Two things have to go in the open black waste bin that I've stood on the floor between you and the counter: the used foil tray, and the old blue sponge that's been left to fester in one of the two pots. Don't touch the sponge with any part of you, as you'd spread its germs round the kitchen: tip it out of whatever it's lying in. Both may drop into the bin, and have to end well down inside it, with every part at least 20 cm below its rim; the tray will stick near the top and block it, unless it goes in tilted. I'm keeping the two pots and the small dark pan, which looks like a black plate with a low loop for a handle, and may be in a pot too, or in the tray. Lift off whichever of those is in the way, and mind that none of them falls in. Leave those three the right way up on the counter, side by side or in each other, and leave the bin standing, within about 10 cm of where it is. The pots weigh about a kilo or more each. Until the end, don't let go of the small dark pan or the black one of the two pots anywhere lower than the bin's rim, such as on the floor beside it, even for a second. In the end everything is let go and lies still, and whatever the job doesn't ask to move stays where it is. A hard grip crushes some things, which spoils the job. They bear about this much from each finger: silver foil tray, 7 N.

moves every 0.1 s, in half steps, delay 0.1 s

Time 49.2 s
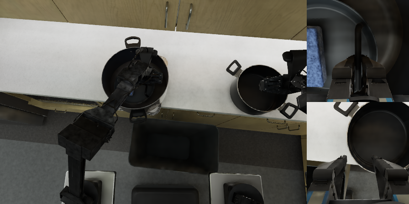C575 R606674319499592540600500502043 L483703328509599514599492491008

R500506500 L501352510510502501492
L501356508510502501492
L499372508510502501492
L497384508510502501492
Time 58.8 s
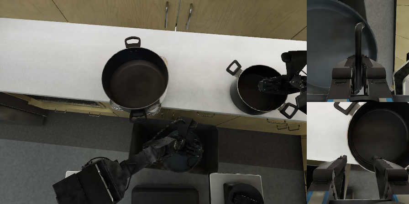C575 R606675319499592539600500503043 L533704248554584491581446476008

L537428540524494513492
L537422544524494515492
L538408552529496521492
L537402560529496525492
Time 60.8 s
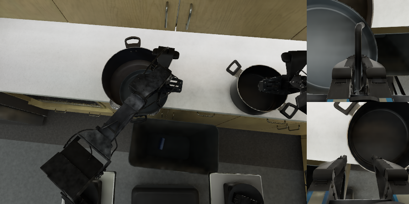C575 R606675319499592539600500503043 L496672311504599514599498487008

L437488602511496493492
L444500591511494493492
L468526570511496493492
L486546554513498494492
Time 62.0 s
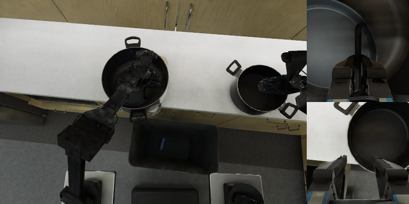C575 R606675319499592539600500503043 L480710326505599514599497489008

L511520523511498495492
L511512523509500495492
L510500521509500495492
L510496519508500497492
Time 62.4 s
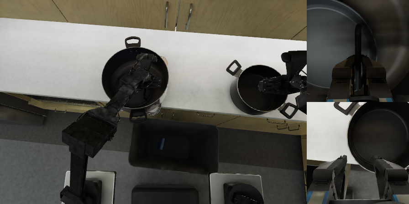C575 R606675319499592539600500503043 L480715327505599516599496489008

L508496519508500497524
L510498519508498497524
L510496519507498495518
L510492519507500495500
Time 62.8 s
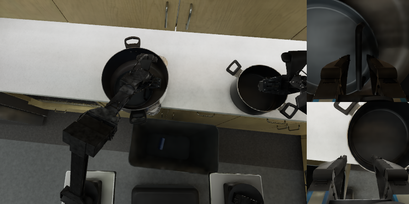C575 R606675319499592539600500503043 L480716327505599516599497489030

L510490517507500495500
L508490513506498497500
L505492509
L503494506
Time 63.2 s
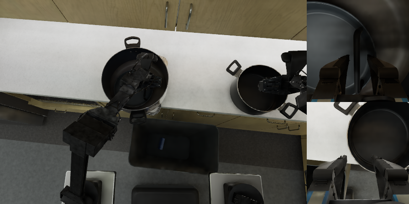C575 R606675319499592539600500503043 L481716329506598518599495490031

L502496502
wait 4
R486500502 L500486498
R474502501498500500500 L500472496
R438504505494498501500 L499434490
R410502506492498501500 L496398486
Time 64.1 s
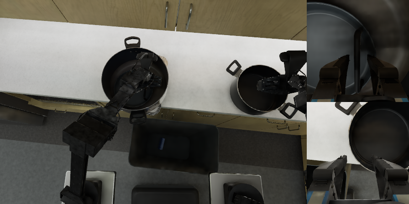C575 R604676320499592539600500502043 L481714329506598518599496490031

R386502507492496499500 L496374480
R376502506494494499500 L495368474
R374498506496494496500 L487372473504502498500
R374496506496496496500 L479380474506502497500
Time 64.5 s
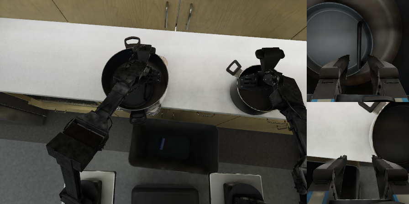C575 R584677321498594533600501503043 L480694327506598520599495491031

R374496506498496496500 L454398481513502494500
R377496512500496496500 L432414488519500494500
R375500516502496496500 L399430495525496493500
R377500516504498496500 L383440499529496493500
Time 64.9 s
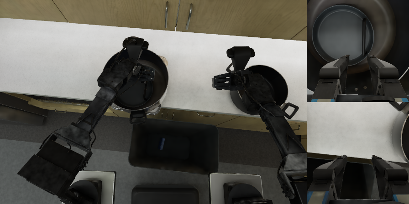C575 R562678322498595531600500504043 L473677324510595529599493489031

R375500516506498495500 L373466498528494497505
R375502516507498495500 L369488495526492499505
R373502514508500497500 L377520494521492504500
R373500514510502497500 L380542493515492504500
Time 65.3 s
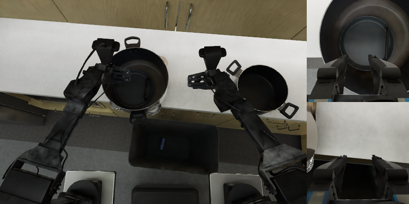C575 R540679324500595532600499503043 L451671325511588545599493491035

R377498516512502499500 L407554493507494505500
R379496516514502500500 L423552493503494506500
R399496516512504501500 L451542494
R415494514512504501500 L467536494498496502500
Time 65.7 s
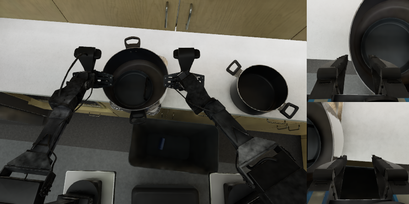C575 R519680325501593537600499500043 L436677325506586551600496494035

R441494511510502501500 L481530492
R461492510508500501500 L489528491
R477490509 L493526491
R489490509 L493524491
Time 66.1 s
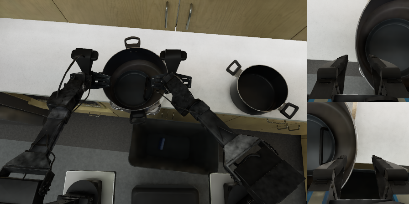C575 R509681326501591540600499498043 L433679325505585553600497495035

R493490507 L493524491
R495490507 L495524491
R494490505 L495518494
R494490505 L498510496
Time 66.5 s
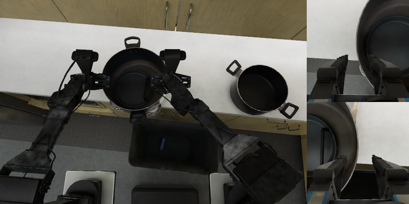C575 R509681327501591541600499498043 L433681324505586551600497496035

R494490505 L498506498
R496494502
R498494502
hold
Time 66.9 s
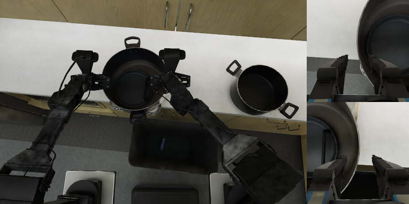C575 R508680327501591542600499499043 L432682324505586550600497496035

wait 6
R501510506 L499510508
R499520510 L500522518
R500544520500502500493 L498538532
R503564528498502498493 L499546544
R508570531498502498491 L499548546504502500495
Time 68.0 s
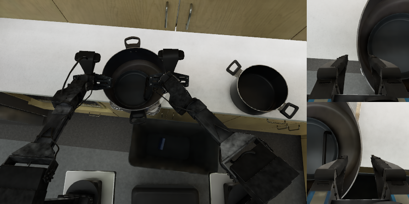C575 R507684329501591542600500499038 L432688326505587549600497496035

R510566533498502500494 L501548544504500500495
R513550529500502500495 L500532538504500500494
R515540522 L501518530
R510522515 L500504520
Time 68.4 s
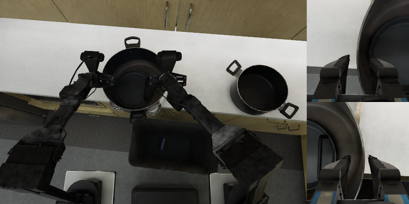C575 R507693333501591542600500499030 L432697332505587549600497495029

R509514509 L500496514
R511508507 L501488512
R513508507 L499488510
R513508507498502498471 L499488510504500500472
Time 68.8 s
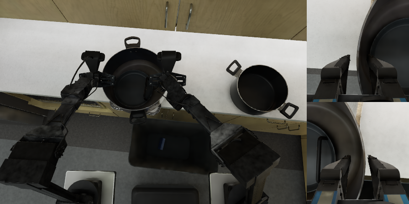C575 R507694334501591542600500499029 L432698333505587549600497495028

R511508505498502500471 L501492506502500500472
R510506503500502500485 L499492506502500502485
R506504503500502500495 L493492505502500502491
R506504503500502500494 L493494505502500502491
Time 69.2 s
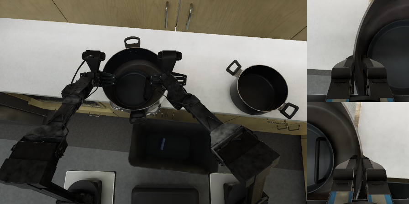C575 R507695334501591542600499499006 L433698333506587549600496495010

R504506502500502500494 L493494505502500502491
R506504503 L493494505
R506504501 L492494503
R506492501 L494484505
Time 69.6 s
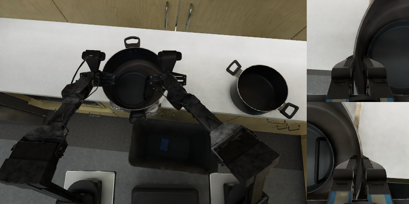C575 R507695334501591542600500499006 L433698333506587549600496495010

R506482499498500498494 L496476502
R506456499496500498494 L494452501498500500491
R506432501 L496428502
R507412507498500498494 L497410506502500498491
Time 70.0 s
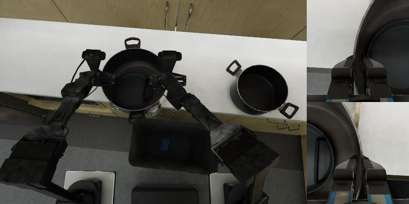C575 R507695333501592539600499498006 L433697332505589546600497495009

R506396515 L497398512506498497491
R506396519506498501494 L497410512508498497491
R508408519508498501494 L500418514510498497491
R510426517510498501494 L501436512510498497491
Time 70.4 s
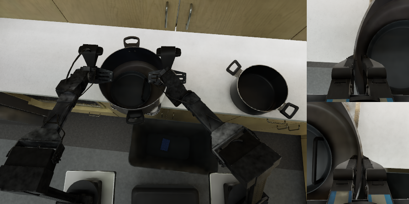C575 R506689332502594534600498498006 L432690332505590542600497495009

R512434517510500501494 L504444514512498497491
R510438517510498501494 L502448514512498499491
R510438517510498501494 L504448514512498497491
R510440517510498501494 L503450512512498497491
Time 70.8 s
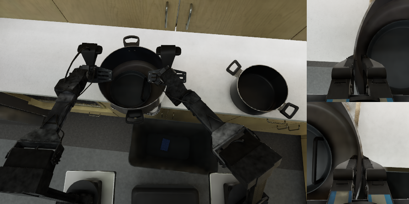C575 R506688332502594534600498498006 L432689332505591542600497495009

R512438519510498501494 L502450514512498497491
R510450517508500501494 L501458512510498499491
R510468513506502501494 L501476508506498499491
R507482509 L498492502
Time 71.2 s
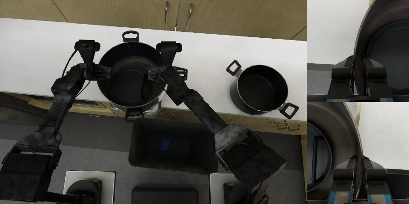C575 R506682333502593537600498499006 L433683333506588546600496495009

R509492505
R507494505 L500504498
R507494505 L500504498
R504496504
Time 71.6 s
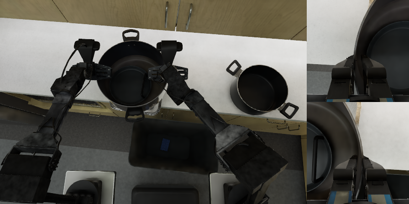C575 R507681333502593537600498499006 L433682333506588547600496495009

R504496504 L498504498
R504496504 L498504498
R504498504
R504500502
hold
R504500502 L496502500
L496502498
R504502502 L496502498
hold
R504502502
R504502502
hold
L496502498
R504502502
R504502502 L496502498
R504502502
R504502502 L496502500
R504502502
R516502502 L510502499
R528502499 L524502497
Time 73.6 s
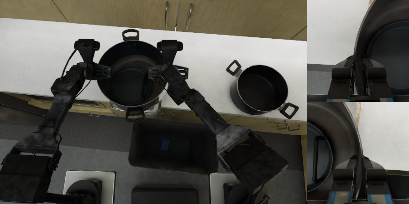C575 R507680334502592538600498499006 L433682334506588547600496496009

R562504497 L556502496
R590506494 L584502496
R612508493 L606502494
R620512490 L614504493498506504492
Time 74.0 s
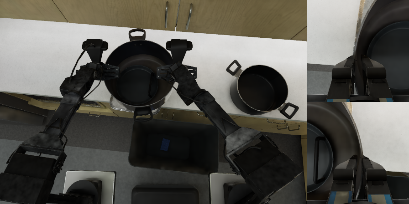C575 R517679334501592539600499499006 L443681333505588548600495498009

R622518490496502500494 L614512493496506504492
R623524488 L614520493496504504492
R623530486494502501494 L616524491494504505492
R623530486494502501494 L614524491495504507492
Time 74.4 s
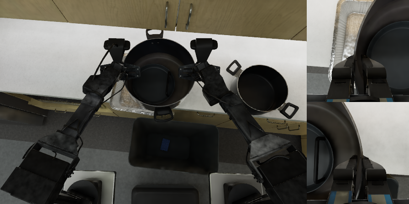C575 R537677334501591541600499499006 L464679333506587549600495497009

R621528486494502501494 L612522493495504507492
R619528486494502501494 L610524492495504507492
R619528486494502501494 L610524492495504507492
R619528486494502503494 L608524492497502508491
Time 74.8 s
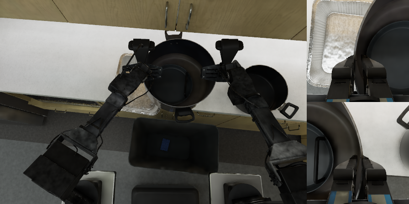C575 R558677333501591541600500499006 L484679332506587549600495497009

R615534487494502503494 L604528492497502508491
R609538488494504503495 L598534493497502508491
R587556488494504503495 L576552495497502508491
R569574490496504504494 L558568495497502510491
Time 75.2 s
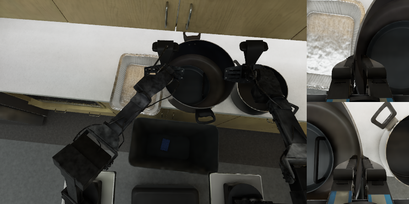C575 R578678332501591541600499500006 L504681331507587549600494497009

R539602491494502505494 L528592497495502511491
R517626492493502505494 L504608496493502513492
R499634492491502505494 L487616495493502513492
R495634493493502505494 L481618494495500511492
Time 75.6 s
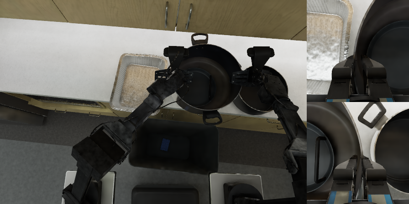C575 R586688332501591542600500499006 L512691331507586550600495496009

R493622489492502503494 L481610490495500511492
R492610487492502503494 L481602488493502511492
R492594487490502503494 L479586488493502509492
R490586485490502501494 L477578489493502509492
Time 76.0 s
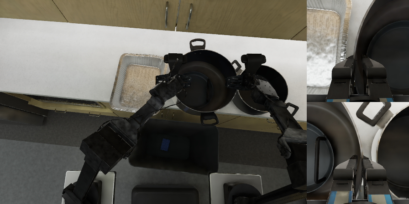C575 R586701332501591542600499499006 L513703332507586550600494496009

R492574485492502501494 L477568489493502509491
R490570485492502501494 L475562491493500509491
R488562485492502503494 L475550489493500511491
R486554483492500503494 L473544489493500511491
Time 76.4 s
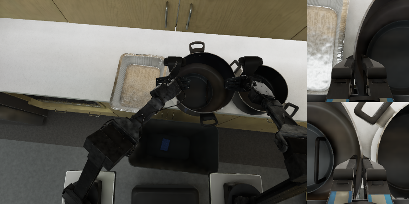C575 R587705332502591542600498499006 L513709331508586550600493495009

R488548485492500503494 L473538489493500511491
R488548483492500503494 L473538489493500511491
R486548483490500503529 L473538489493500511526
R488548483490502503529 L473538489493500511526
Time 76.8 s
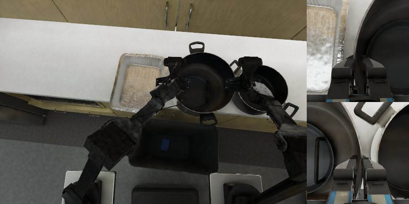C575 R587706333503591542600498498010 L513709332508586551600494495012

R482548482491500505521 L476540485493500509520
R468552482489496505500 L495538474493502507500
R466548482490496503500 L499534476493502505500
R468536484490496503500 L501530478493500505500
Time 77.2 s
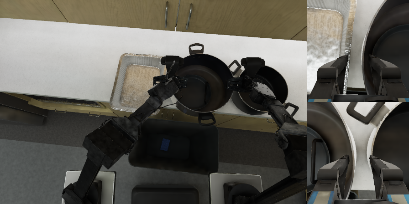C575 R590708332503591542600498496035 L510710333506586551600496496036

R470522487494496503500 L504528479494500503500
R477514491496496502500 L502518486
R485508494 L505512489
R496504496 L503508492
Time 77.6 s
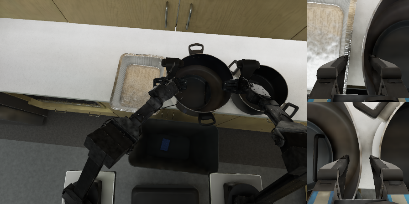C575 R587711331502592540600499497035 L509712331504587549600497496036

L504504496
L502502498
L504502498
L504498500
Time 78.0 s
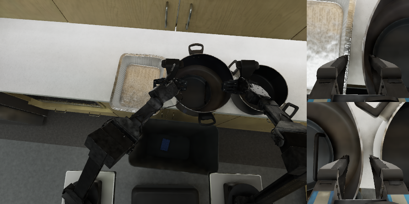C575 R586712331501592539600500498035 L509713331504587549600497496036

L504498500
L504498500
hold
hold
hold
L502496500
hold
hold
hold
L502496500
L502496500
hold
L502496500
hold
hold
L500496502
hold
hold
hold
L502496502
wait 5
R500490496 L501486494
R499480492 L501472488
R500450482 L495444474498500500500
R499418476 L492416469
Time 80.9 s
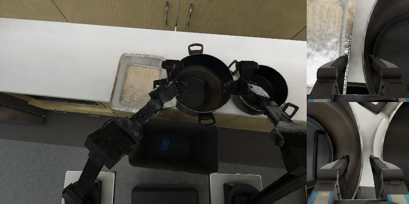C575 R586711329501592538600499498035 L509713329503588547600499496036

R506394467 L473412479496502496500
R514386460 L457422491491502495500
R527388459 L417442510483502494500
R537396457 L380452528475500491500
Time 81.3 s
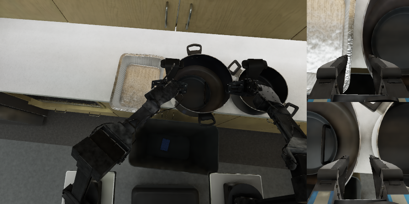C575 R586695323501592539600500499035 L506701323505591542600498492036

R538416463 L363470536472498483500
R533430470 L365480534471500479500
R522450479 L372496527473502473500
R514466484 L376504526474502467500
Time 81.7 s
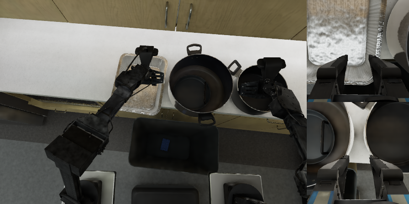C575 R592682317501592539600500499035 L482697328514596524599488491036

R509476493 L378516528480502462500
R506486497 L380532528483500458500
R504490500 L385550529489498455500
R504492500 L387558531495496454500
